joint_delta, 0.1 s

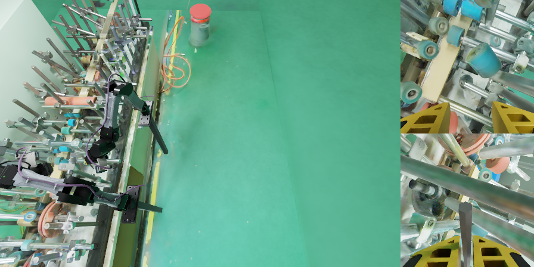R joints 76 101 65 -2 40 -75, 220 111 1031, 77 43 -48, 31 40 86, 6. L joints -11 101 108 -76 22 51, 370 175 1129, 25 -43 -87, -91 -41 -6, 31. Camera -406 389 2034, 1 -42 -91, -100 -2 0

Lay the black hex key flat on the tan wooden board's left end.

R528411430574464415494 L507484514503550427501
